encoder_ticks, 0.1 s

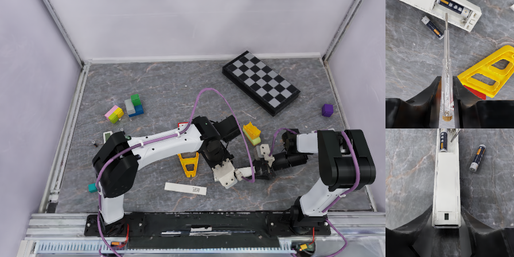R joints 0 96 33 -39 -65 -104, 181 -165 18, -9 90 -42, 99 11 0, 29. L joints -60 108 86 -56 6 90, 215 -34 95, 1 -22 -97, -49 85 -20, 13. Camera -164 13 955, 49 3 -87, 0 -100 -3
2050,3142,2419,1602,1312,867,29,1364,3279,3021,1411,2114,3071,13

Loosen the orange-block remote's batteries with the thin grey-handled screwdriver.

2053,3147,2421,1594,1328,867,10,1347,3284,2998,1424,2130,3057,0
